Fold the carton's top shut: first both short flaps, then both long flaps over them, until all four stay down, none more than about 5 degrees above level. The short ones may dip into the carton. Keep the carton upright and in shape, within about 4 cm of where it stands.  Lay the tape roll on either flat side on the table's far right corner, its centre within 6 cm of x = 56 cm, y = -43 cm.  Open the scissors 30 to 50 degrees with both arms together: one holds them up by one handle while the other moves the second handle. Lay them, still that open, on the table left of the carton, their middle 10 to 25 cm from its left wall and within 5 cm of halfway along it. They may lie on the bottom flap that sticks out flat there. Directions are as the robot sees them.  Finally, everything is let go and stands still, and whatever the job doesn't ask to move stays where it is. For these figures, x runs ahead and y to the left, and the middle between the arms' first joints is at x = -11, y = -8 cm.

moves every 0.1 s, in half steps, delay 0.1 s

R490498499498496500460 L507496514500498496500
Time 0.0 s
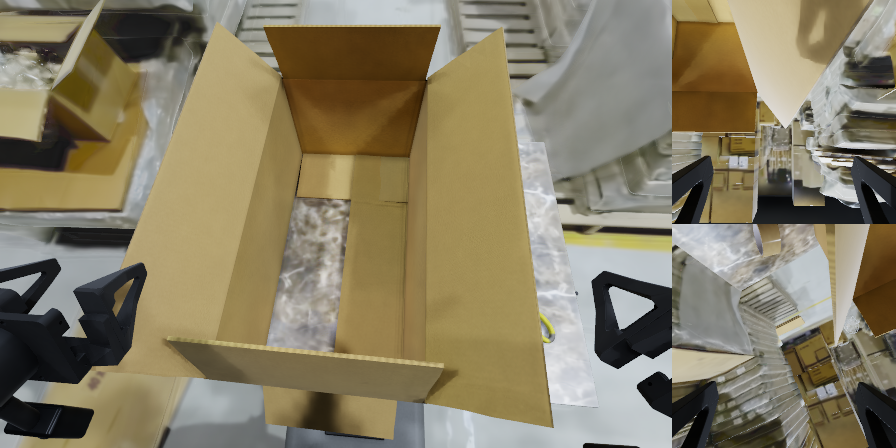C566 R561579263506563578414463536090e591607171 L436576272505560580400501506089e389600193

R484496497496494502460 L516494527499496490500
R470494496492490503460 L529488546499492484500
R466490494490488505460 L538486556499490482500
R460488495490486505462 L540484560499492482500
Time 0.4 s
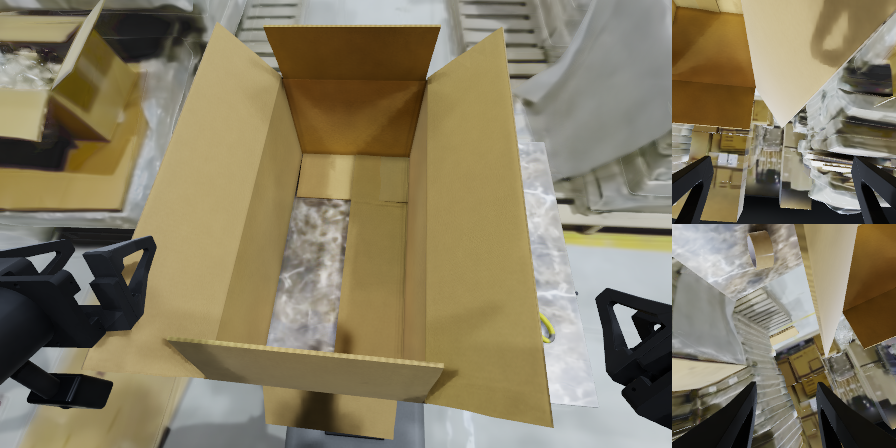C566 R556579263500566575413464532030e593605173 L439575279506560580400510500089e388597196

R460486495490486505478 L540484558499492482500
R458486495490484505500 L540484558499492482500
R458486495490484505500 L540484560501492482500
R456490495488486505500 L538482560499490482500
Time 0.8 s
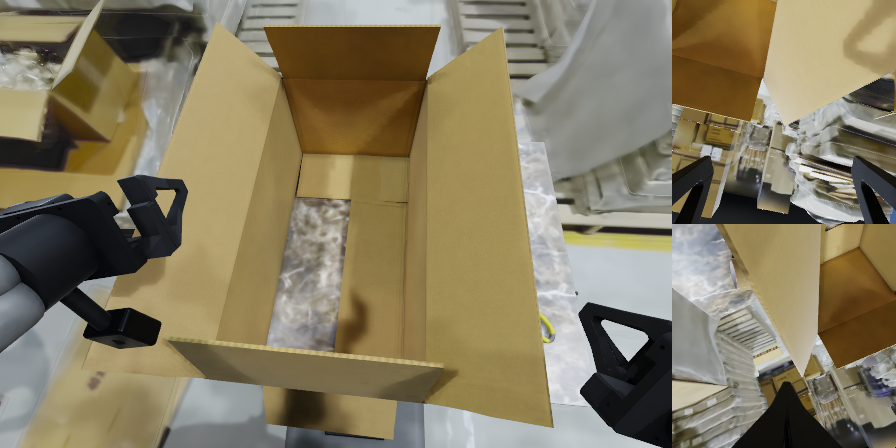C566 R547577261489571569410463524000e596599178 L446573291508561579403523492089e387588203

R456490495488486505500 L538480560499490480500
R455492493488484505500 L540482560501490480500
R455494493488484505500 L540488560499492482500
R453496491488484505500 L538492562499492482500
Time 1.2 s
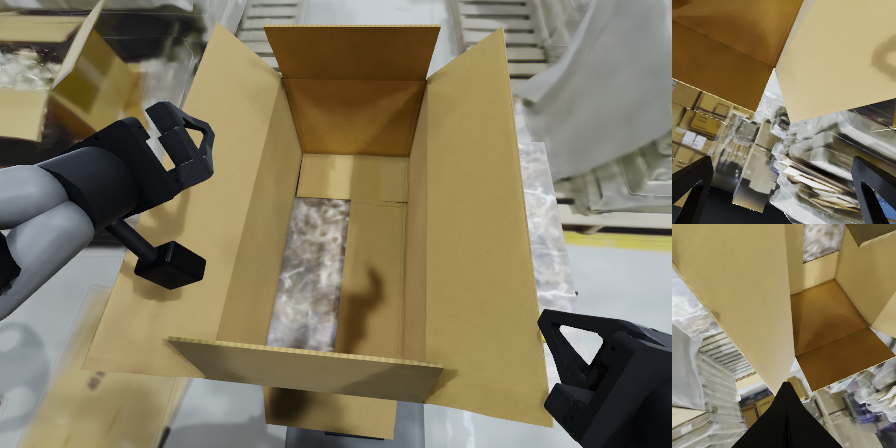C566 R537576259480576561409462516000e598593183 L453570304510560579408536484089e388579211

R451498487488484505500 L538494564499490482500e519466545
R449498485490484507500 L540500562499492484500e521472547
R447498485490484507500 L542514561497492484500
R449502483488484507500 L540520560497492484500
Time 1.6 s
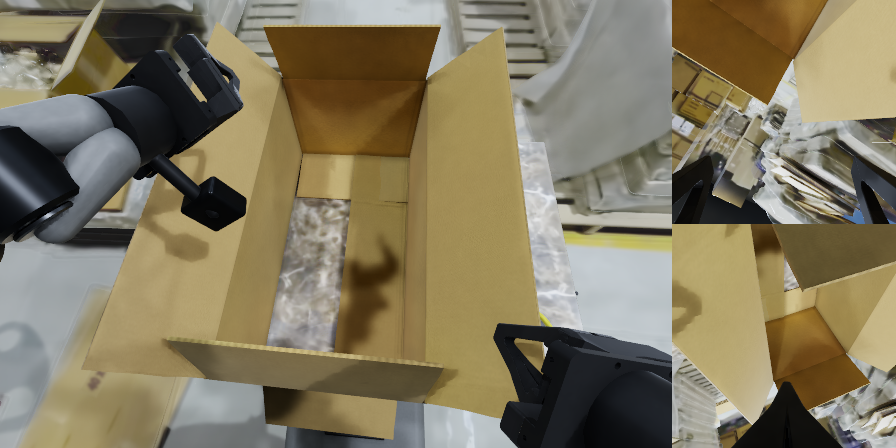C566 R527576256471580552408461509000e599588187 L460569317511559580415548477089e392572220

R449506483488482505500 L538516560499492484500
R449508483488482505500 L538514560499492484500
R447508483488482505500 L538518560499494484500
R447506483488484505500 L540518558499494484500
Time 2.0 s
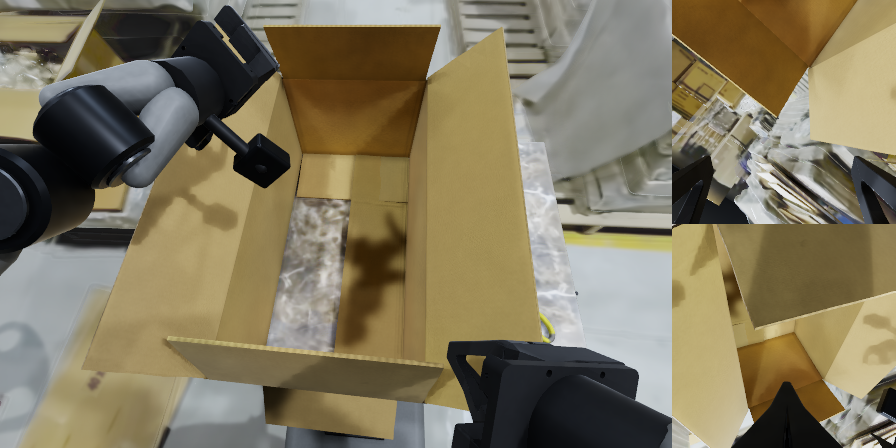C566 R517577252463583541409459500000e599583192 L466572330513558580423557471089e397566229

R447506481488484505500 L540518558497492484500e539466544
R447508481488484505500 L542518559497492484500e543464543
R447508481488484505500 L542512557499494484500
R447512483488484505500 L542506557501494484500
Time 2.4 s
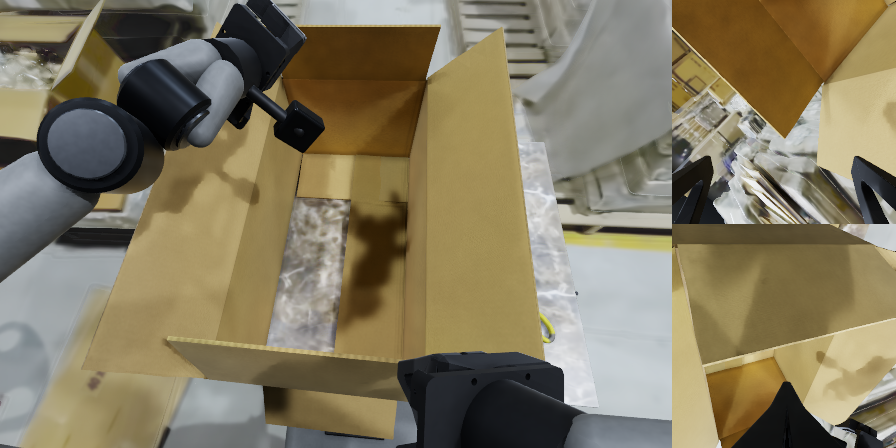C566 R507578248456585530411456493000e598576197 L473577342514558580432564465089e404562238

R449514483488486505500 L538518560499492486500
R451518485490488505500e493462520 L532532562497494488500
R453522487492488504500e491462521 L530532560497494488500e553488539
R459528491496492502500 L524532561497494488500e552490537
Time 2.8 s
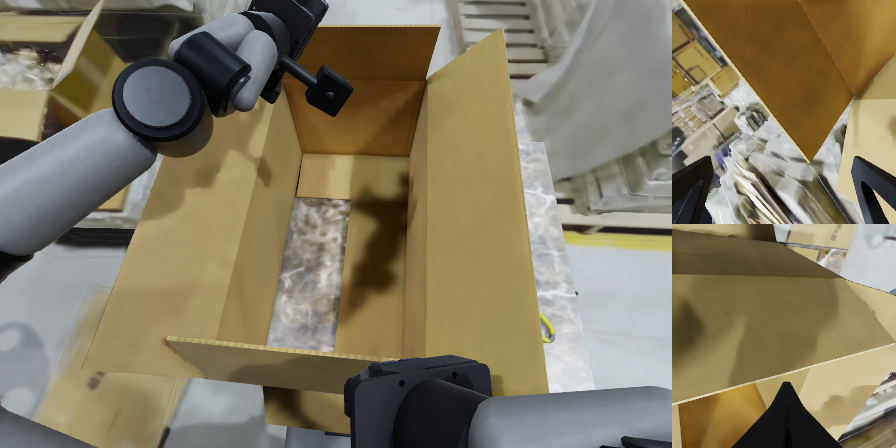C566 R497581245451585518413452488000e597570202 L479580355515557581440570462089e414560246

R464534494496494500500 L524530561499496490500
R470542506 L522530557501498492500
R475542516 L519546551500500494500
R486544537 L512570527496500494500
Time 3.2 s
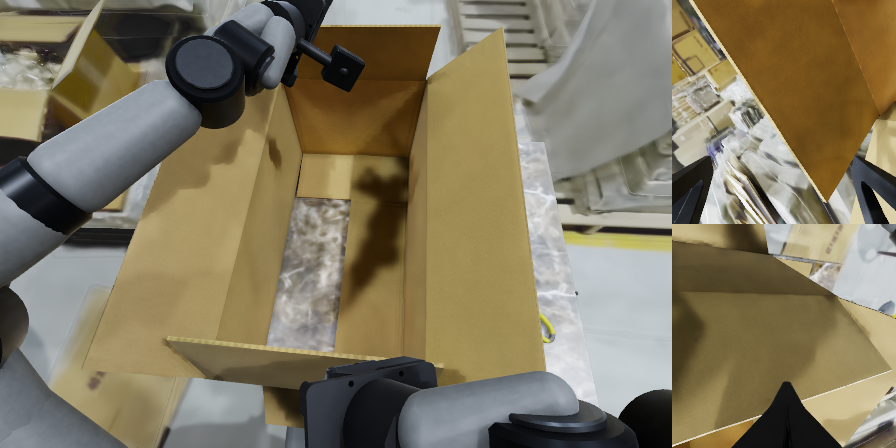C566 R490588245450585515414452485000e595565206 L481585368515555582446574460089e423561253

R493544553 L510572507494500496500e515508511
R500540560e492514537 L507562478492500499500e498492498
R500532562e492516537 L503550458492498501500
R501538554 L500546440486498501500
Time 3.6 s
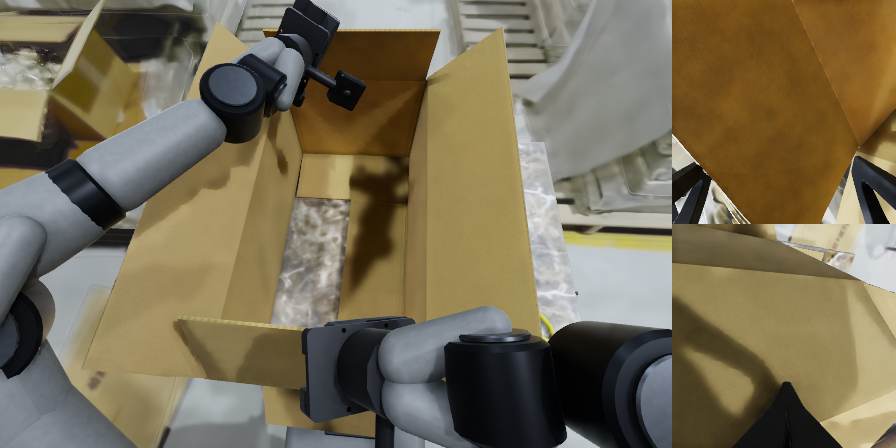C566 R489596255451586515413453485000e593565212 L483598368515558580447573457089e425563255

R501540544 L492540436484498501500
R500542538 L486530441482496501500
R500546536 L492526442480496501500e483476481
R502550530 L497532446478496501500e491476487
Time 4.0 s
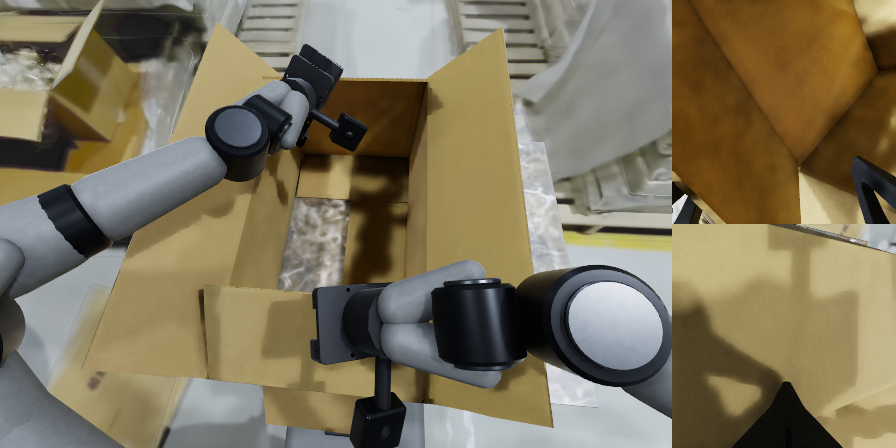C566 R490605264451586515413453485000e592567217 L482609355513569572446565447089e420562252

R502548524 L495538454480496501500
R501530514e497490508 L494526472488496501500
R499524508e496484504 L495530480488496501500
R498518506 L495532484488496501500
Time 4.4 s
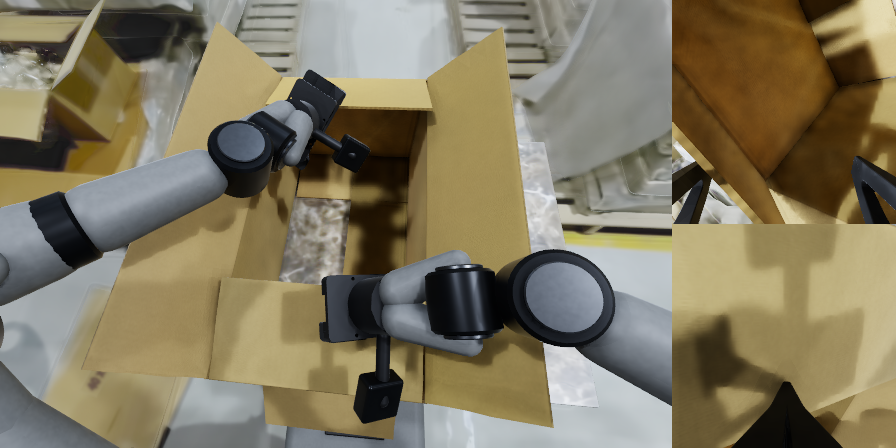C566 R490613268450586513414451486000e592569220 L482615347510576564445558440089e419559251

R498518506 L495536486488498501500
R498520506 L497532486490498501500
R498520504 L501526486492498501500
R498518502 L503520488494500500500
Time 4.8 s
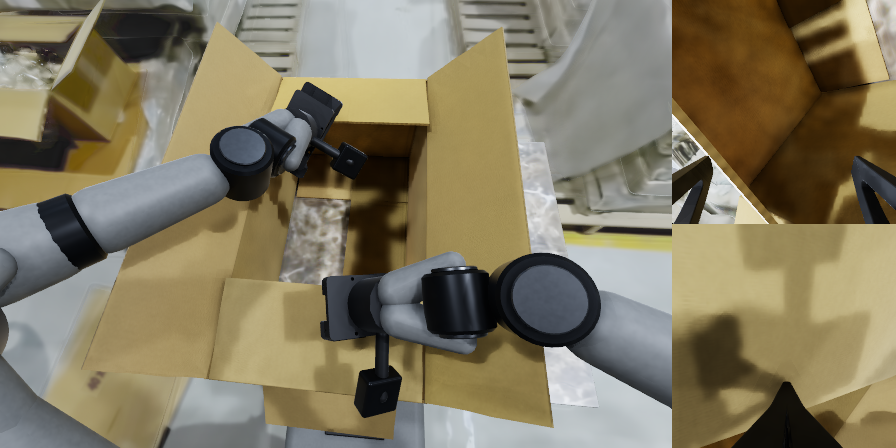C566 R490616269450586514413452485000e591568221 L481620346509580560446554435089e419560251

R498514502e498488502 L501518490494498498500e506492502
R498510502e498484502 L501514492e508490501
R498506502 L504510496496500500500
R498504504 L506504498
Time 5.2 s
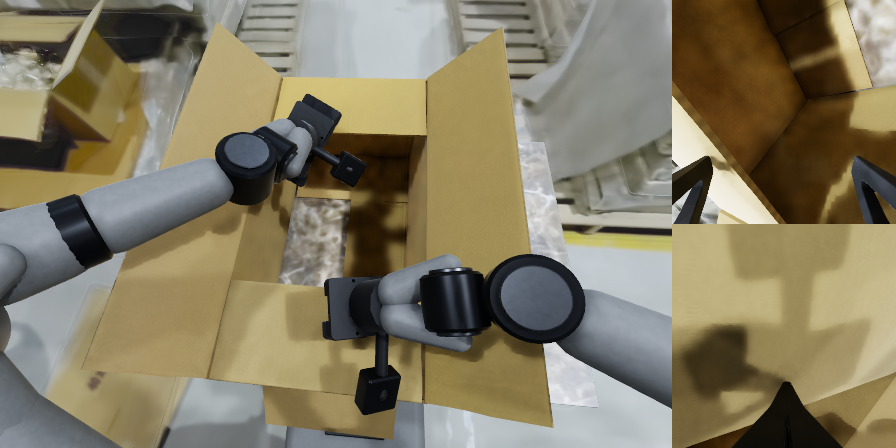C566 R490619269450586513413452486000e591567221 L480625344508582556447551432089e420560251

R498508502 L504508498
R498508500 L502508498
R498506500 L502504498
R498504500 L502502498
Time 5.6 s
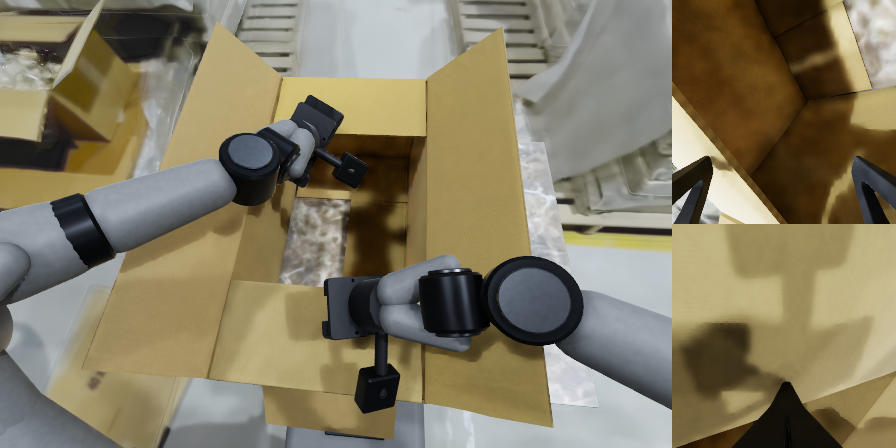C566 R490620269450586514413452485000e591567221 L481625344508583556447551432089e420560252

hold
hold
R508490501 L502486496498502498460
R518478499500502502500 L501470492498506500460
R538446500502504504500 L499436482500510500460
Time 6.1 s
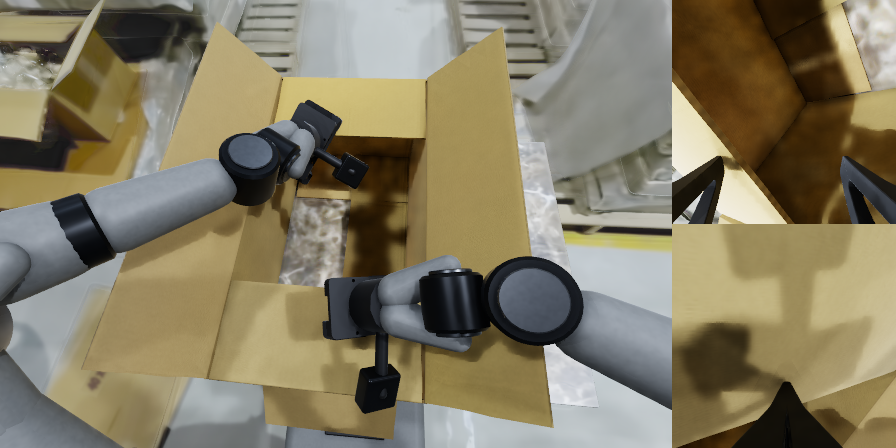C566 R491619269450585514414451486000e592567220 L481625343508583555446550432064e420559251

R552422499502508504500 L495406480502514500460
R562406502504510504500 L479390481504520500462
R566402504504510504500 L467388484504524500478
R574406505506510504500 L447394489504528498500
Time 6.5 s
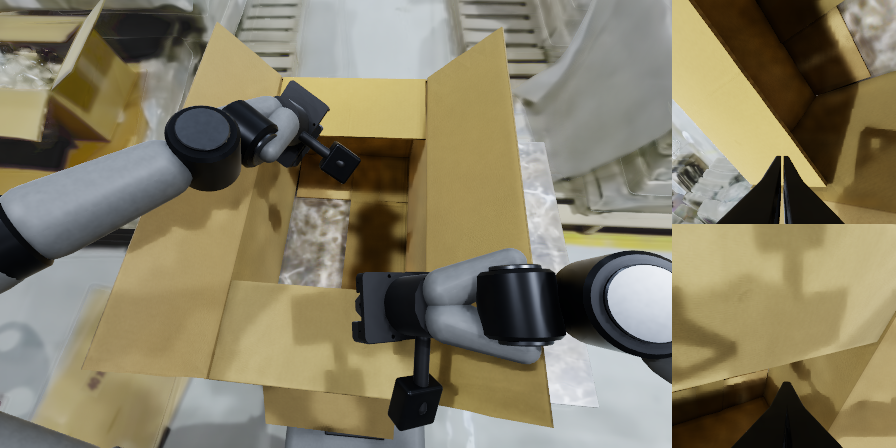C566 R501606268449585516414450489000e596570211 L479609338515583553437550440001e414554245

R580416503506510504500 L432400494504530500500
R578440501504510504500 L430414496504524500500
R572456501504508506500 L439430494504522500500
R570468498502506504500 L445448487504522500500
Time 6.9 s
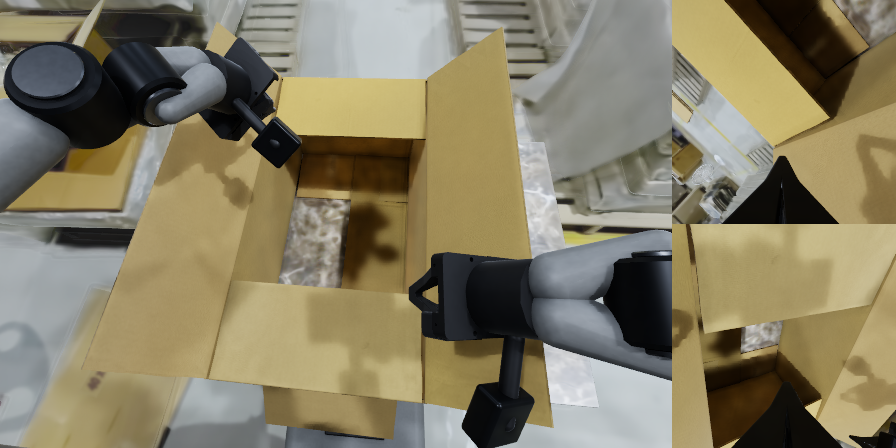C566 R515592268448583520414449493000e599576202 L468592336526583549426550455000e406554237

R574470497502506504500 L439460484502520500500
R576472497504508504500 L434468478502518500500
R576474497504508504500 L432472476504518500500
R574480497502506504500 L432478472504518500500
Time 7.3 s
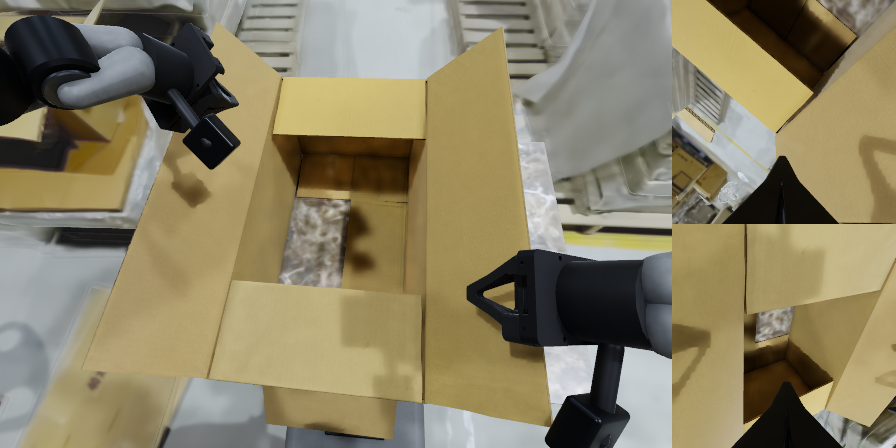C566 R531587267448582524415447496000e601584196 L456585331535582545420551469000e401557233

R574486497502506502500 L430482472502516500500
R574492495 L428486476502516500500
R574496495502504504500 L427488481502514500500
R568514496 L427498487502510500500
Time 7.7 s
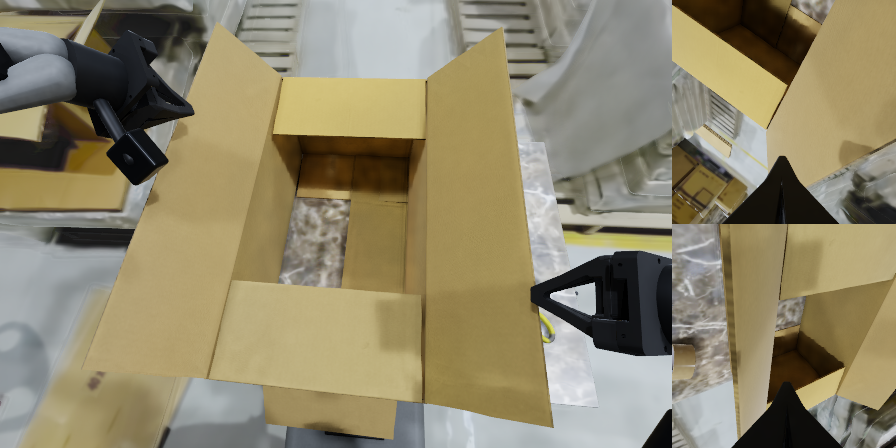C566 R543585266448582525415447497000e601588193 L444583327540582541417551478000e398560230

R562526494 L427506493502508500500
R534548498 L442528500
R508572499 L456554503
R474566502 L498568496
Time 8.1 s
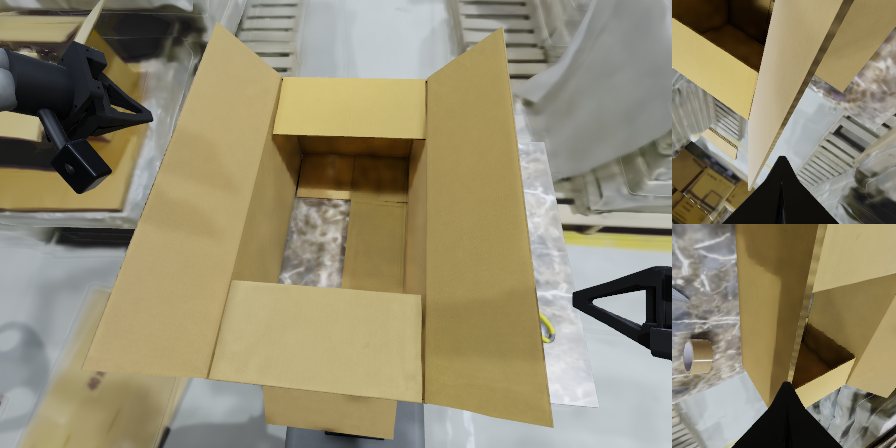C566 R552591265447580528416445498000e600593189 L430586326541582540416551482000e396563230

R456538501 L524562494
R444508504 L550532493
R436484506 L558508492
R432474508 L562486492
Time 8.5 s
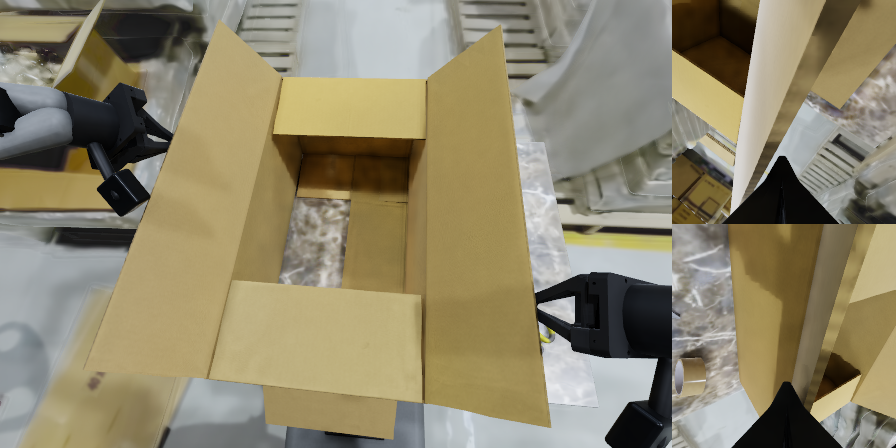C566 R543598266446580526417445499000e600593188 L436597325541582539416551482000e394568229

R430468506 L567480490
R432470506 L567478490
R432474506 L569478490
R430486506 L573486489
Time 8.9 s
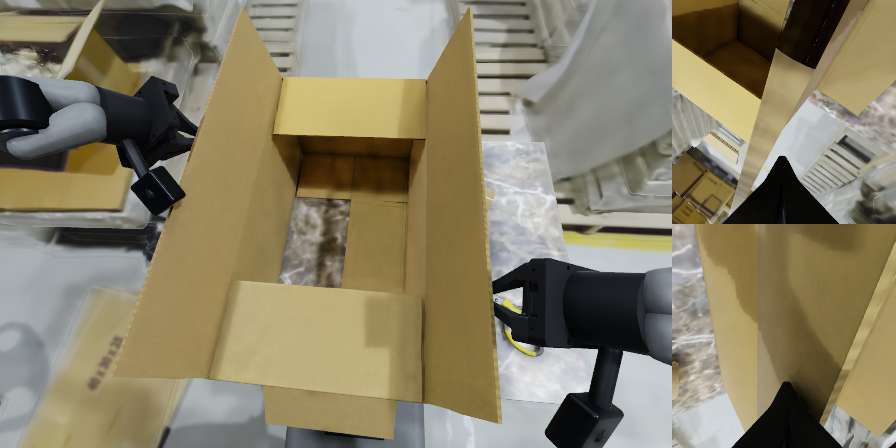C566 R530593268446580525417445499000e600588193 L449594323542581540417552482000e395567228

R428496507 L576494491
R428506507 L574504491
R428510507e498454532 L573508489
R432522506e496458530 L571518489
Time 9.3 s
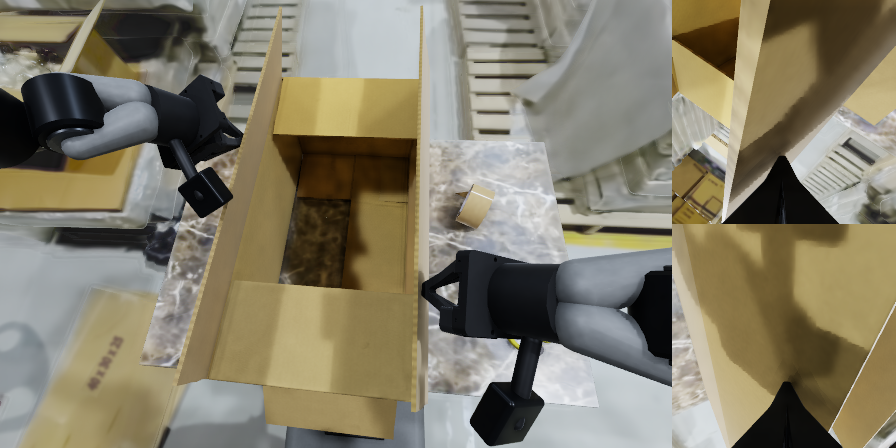C566 R515594269446580525417444499000e599582199 L463594322541582540416551482000e397564230

R438528506 L569530490
R446538505 L560544490
R450552501 L554550493
R456556501 L546558493
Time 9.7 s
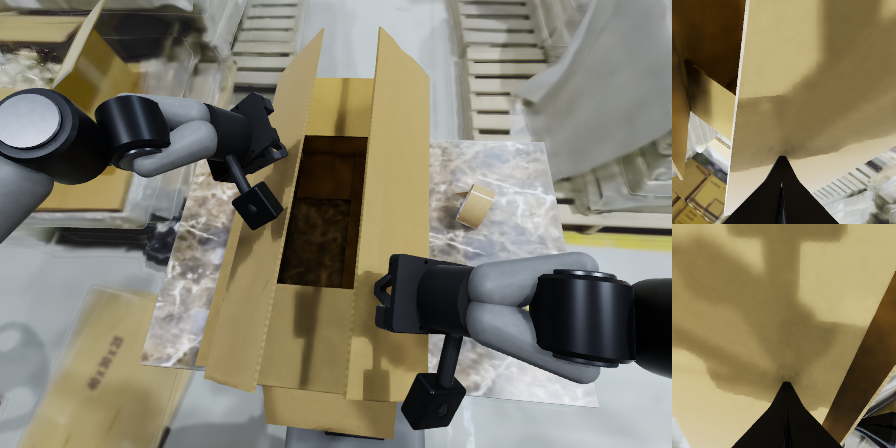C566 R504600271447580526416445499000e598575205 L475600320542581540416552482000e399563233

R462556500 L540558493
R478536499 L524538494
R484532499 L518532497
R486532503 L516530499
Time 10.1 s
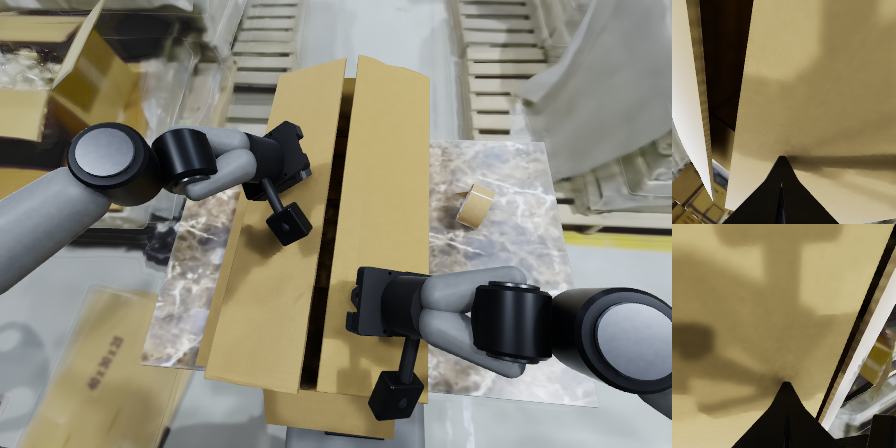C566 R497609271447581526416445498000e597574210 L481610320542582539416551482000e401565236

R488530497 L514528497
R492522499 L510524497e508484505
R496520500 L508520499e508480505
R496522498 L506518500
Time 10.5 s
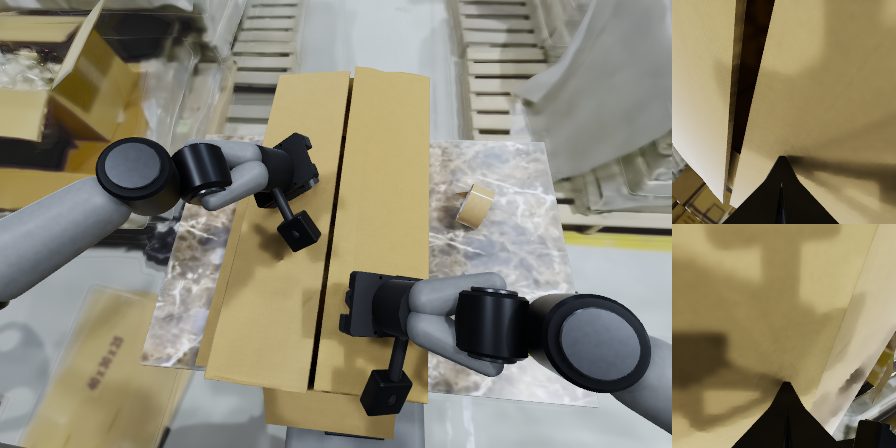C566 R496614271447581527416446498000e596574211 L483616319542582539416552482000e401565237

R496520498 L506510500
R498512500 L504506502
R498510500 L504508500
R500512500 L502510500e506488504
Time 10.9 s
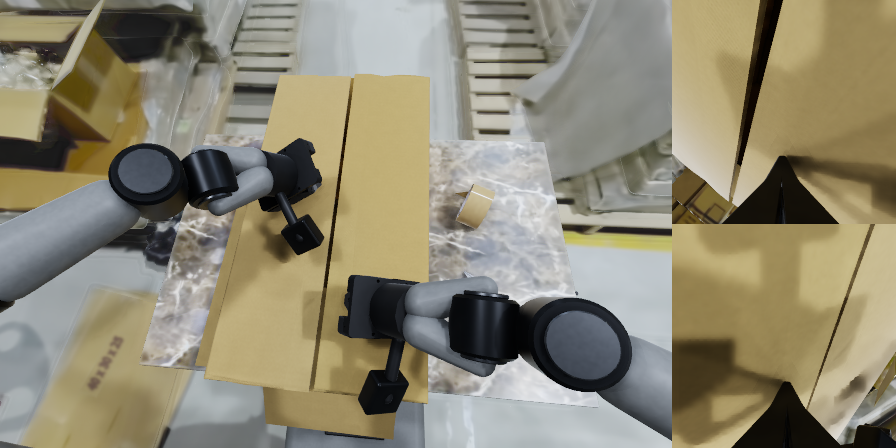C566 R495618271447581526416446498000e596575212 L484618319542582540416552483000e402564238

R500514500 L502512500e506486504
R500512500e500492502 L502512498
R500512500e500492502 L500514498
R502514498 L500518496
